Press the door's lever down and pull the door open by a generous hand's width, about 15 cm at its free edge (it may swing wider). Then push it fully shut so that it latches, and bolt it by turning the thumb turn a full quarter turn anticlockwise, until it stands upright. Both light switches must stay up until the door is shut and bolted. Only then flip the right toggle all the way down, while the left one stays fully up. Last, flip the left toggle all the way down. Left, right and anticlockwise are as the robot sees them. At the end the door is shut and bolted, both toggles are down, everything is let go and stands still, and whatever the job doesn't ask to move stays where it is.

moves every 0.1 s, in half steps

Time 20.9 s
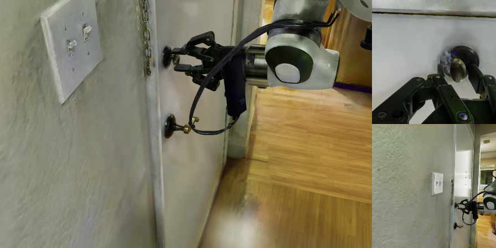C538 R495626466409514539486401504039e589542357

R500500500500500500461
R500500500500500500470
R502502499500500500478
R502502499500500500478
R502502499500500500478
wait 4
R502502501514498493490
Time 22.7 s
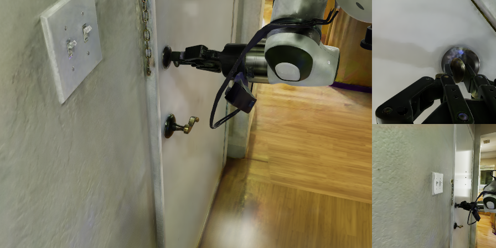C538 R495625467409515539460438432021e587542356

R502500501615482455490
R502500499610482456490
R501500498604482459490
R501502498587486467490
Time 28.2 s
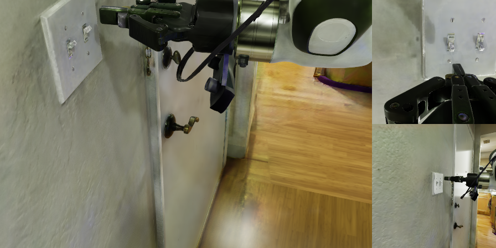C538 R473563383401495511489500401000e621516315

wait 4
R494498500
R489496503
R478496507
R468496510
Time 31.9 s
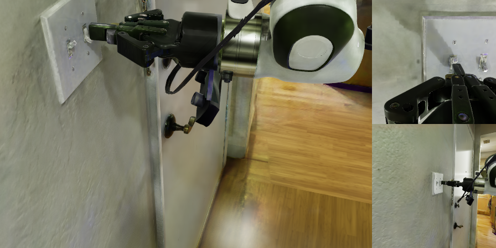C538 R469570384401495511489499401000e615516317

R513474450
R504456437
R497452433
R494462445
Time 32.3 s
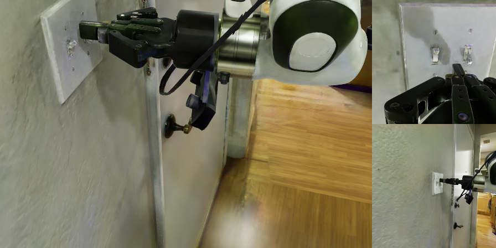C538 R467566378401494510490499400000e616516315

R492474461
R492492482
R495504495
R496510501
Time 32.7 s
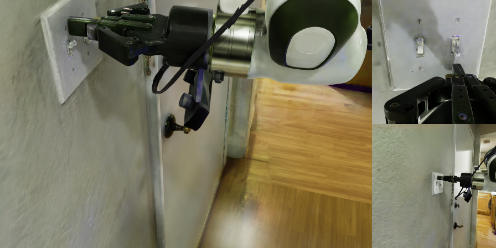C538 R464563374401493509491499400000e617516315

R495514503
R496512501
R498508499
R501506498
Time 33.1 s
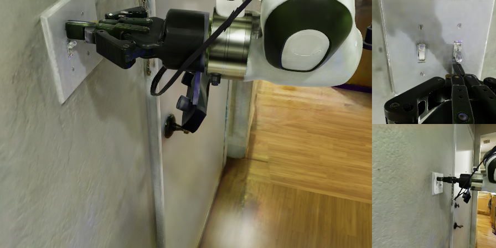C538 R464564374401494510490499400000e616516315

R502502499
R502502499
R502502499
R502502499
R502502499
R507506496
R512510495
R514516493
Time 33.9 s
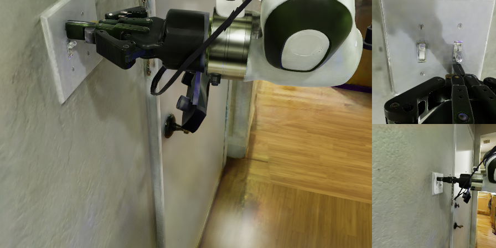C538 R464564374401494510490500400000e616516315

R516522494
R518530492
R521532491
R523540490
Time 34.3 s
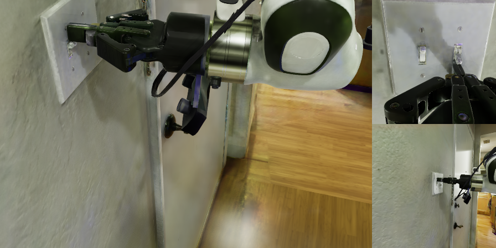C538 R464565374401494511489500401000e616516315

R526548486
R533548486
R538544487
R555526487500500500526
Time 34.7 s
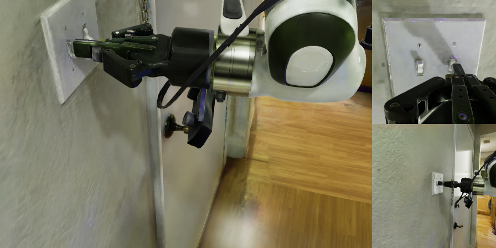C538 R466571373401495511489500401001e616516315

R571504487499500502526
R590492486500500500540
R603478483501500502540e595496450
R600472482503498503540e592498447
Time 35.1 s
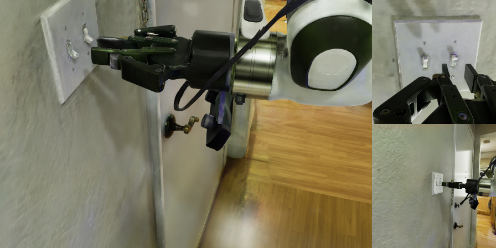C538 R472571374401495512488499401028e621516314

R592474478502496501540
R568484476500496500540
R548492475500494500540
R531500475498494499534
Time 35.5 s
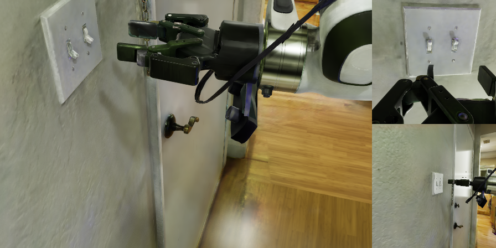C538 R480567373401494513487500401066e628515309

R524504479499494498525
R521504483499494498517
R520502485498496499508
R520500487
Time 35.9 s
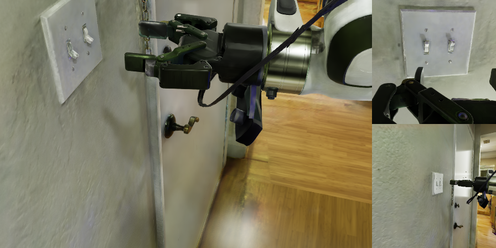C538 R482568372401495512488500401087e630516308

R515498489
R510498492
R503498497
hold
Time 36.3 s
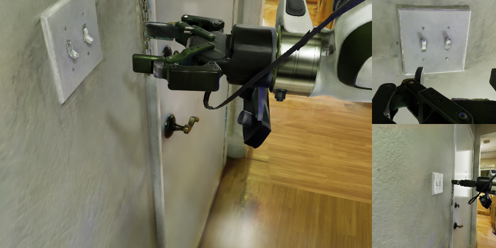C538 R484568371401494511489500401087e632516307

R496500501
R495502503
R495502503
R495502503
R495502503
R495502503
R495502503
R495502503
R495502503
R495500503
R497498503
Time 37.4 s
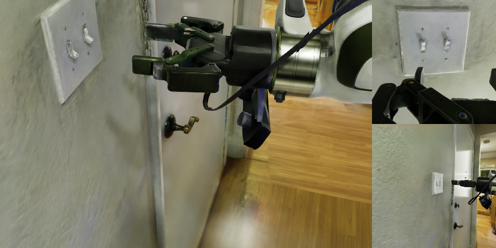C538 R483568370401494511489499401087e632516307

R497498503
R497496503
R497498503
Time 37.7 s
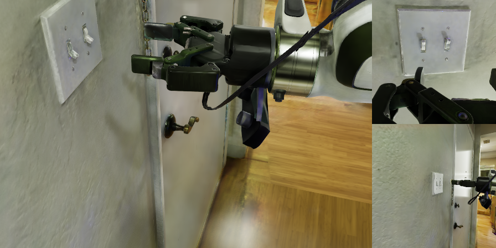C538 R483568371401494511489500401087e631516307

done
